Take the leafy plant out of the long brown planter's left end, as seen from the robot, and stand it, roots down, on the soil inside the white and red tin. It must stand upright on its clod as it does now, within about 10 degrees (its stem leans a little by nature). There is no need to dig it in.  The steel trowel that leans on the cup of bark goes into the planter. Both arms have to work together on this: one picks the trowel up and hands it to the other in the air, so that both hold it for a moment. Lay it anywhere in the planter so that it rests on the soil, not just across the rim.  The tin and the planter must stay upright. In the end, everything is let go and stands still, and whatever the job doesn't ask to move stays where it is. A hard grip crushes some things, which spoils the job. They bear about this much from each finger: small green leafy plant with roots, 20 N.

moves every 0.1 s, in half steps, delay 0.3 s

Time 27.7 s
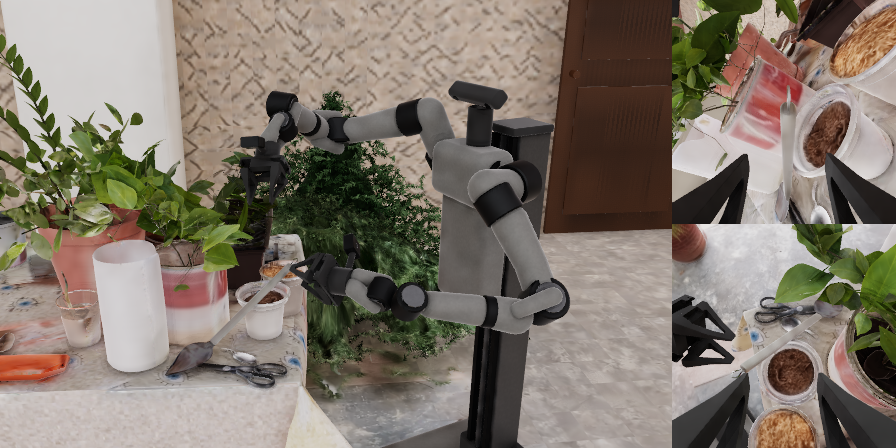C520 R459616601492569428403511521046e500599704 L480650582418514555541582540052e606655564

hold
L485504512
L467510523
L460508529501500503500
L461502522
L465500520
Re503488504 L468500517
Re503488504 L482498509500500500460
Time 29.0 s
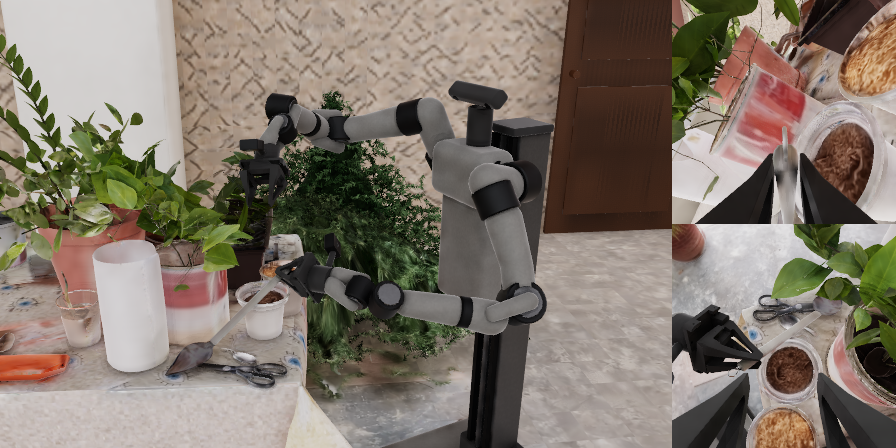C520 R459617601492570429403511522047e500599704 L469652590418513556540583540011e596658567

L501502498500500500490
R500502496 L505482498
R502504492 L511460501
R504504484 L513448509494496503490
R507504479 L512442507485488508490
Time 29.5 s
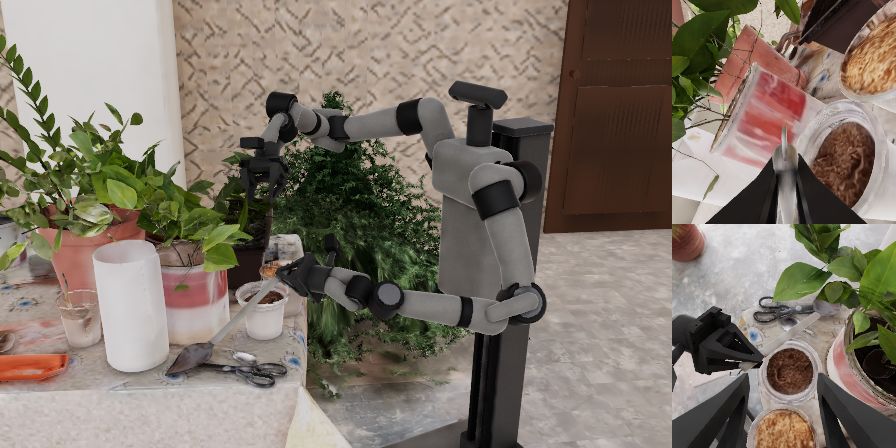C520 R459617601492569428403511522047e500598704 L469652590418513555540582540011e597658567

R510504473 L505458512477482513490
R509504471 L501476512473478517490
R510504464 L497492514474476516490
R512506461 L499492522474480516490
R512506456 L499484520473478517490
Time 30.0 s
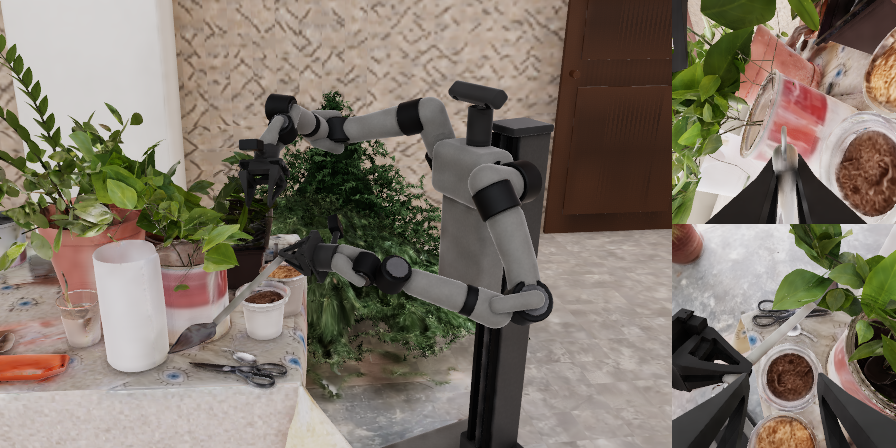C520 R459617598491569428403511522047e499599701 L470641591412515545532588534011e599657566

R512508456e496496464 L498482517473478517490
R512506456e498494465 L499480520475478518490e495500504
R512502456 L497480519475478518490e491500504
R511500458 L497478519472478519490
R511504463 L495472513473480517490
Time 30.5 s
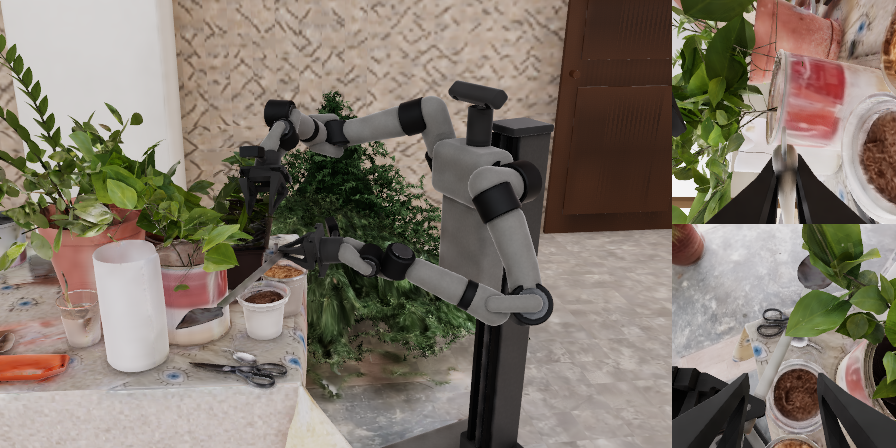C520 R460619589492570429403511522047e498599693 L469641595403513522516597516011e600659568

R506504476 L496474512484488514490
R504502480 L496478512485488512490
R503502481 L496484512480486512490e481496501
R505504482 L496484516482488513490e480492499
R504504484 L495484509480486512490
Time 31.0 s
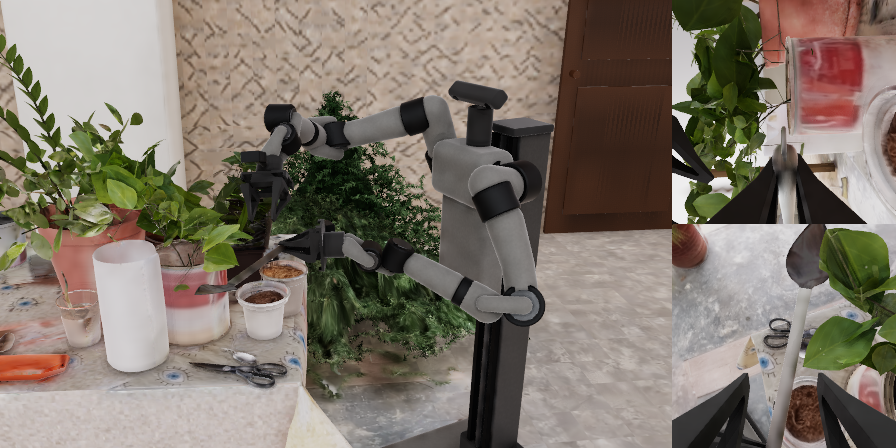C520 R462619581492569428403512522047e498599687 L469639599400505504505600498011e598661571

R502502483 L495480509479484514490
R502502488 L496484512483488511490
R504502488 L496490507489490508490
R501502489 L494488506490492506490
R502502492 L496490507493496505490e486492497
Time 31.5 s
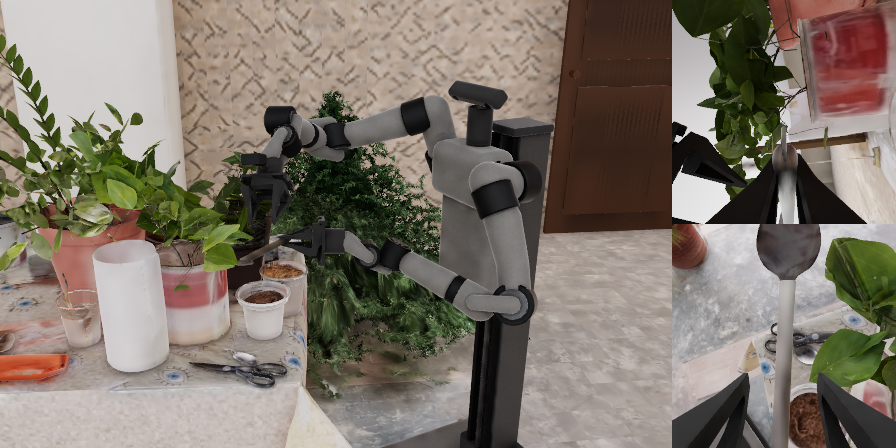C520 R463619578492569428403512522047e498599684 L468637601400495492497598482011e594661572

R500502496 L498490504e491490491
L500492500
L500494500
L500496500
L500496500
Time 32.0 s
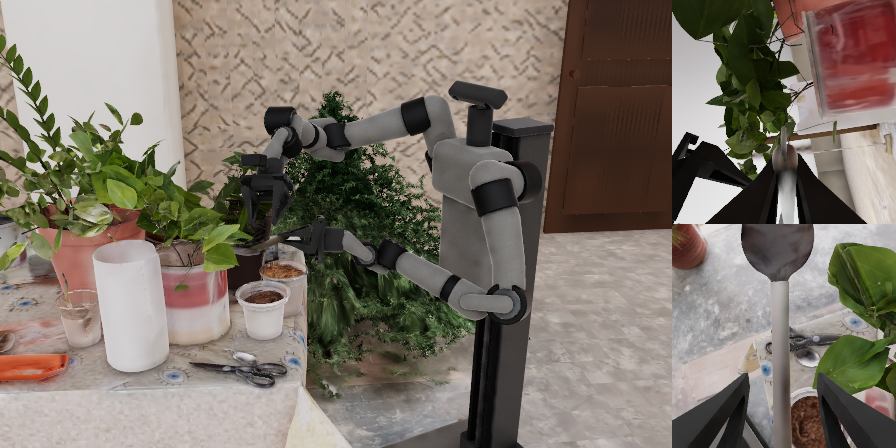C520 R463619577492569429403512522047e498599682 L468636602401492487495597477011e592661573

hold
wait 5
R501512489
R501522476502498501500
R504534466
R505532464501496498500
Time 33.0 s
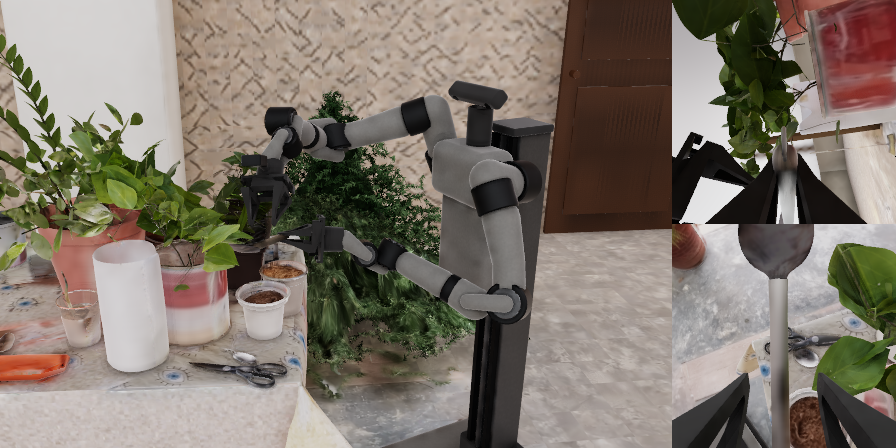C520 R463620576491569429403511522047e498600682 L468635602401491487494597477011e592660573

R507524470501496498500
R505524478
R503518481
R502516483
R502514488
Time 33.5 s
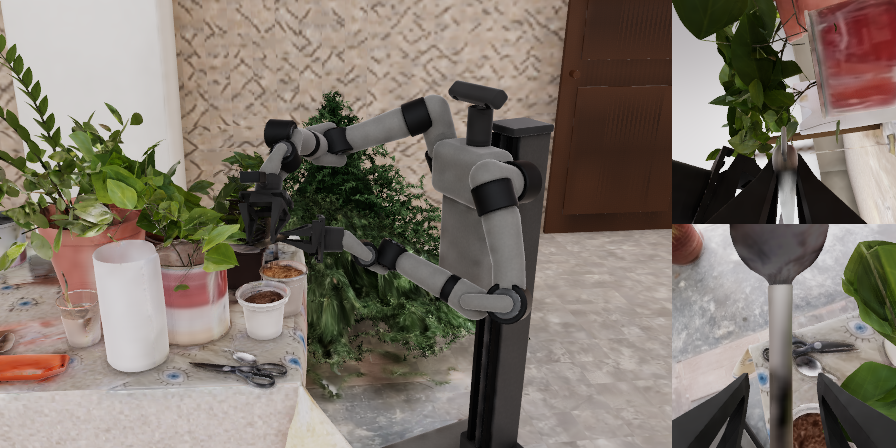C520 R463627569492571430403509521047e499601676 L468635602401491487494597477011e592660573

R503512490
R503512490
R502514488
R501514489
R503510495501498498460
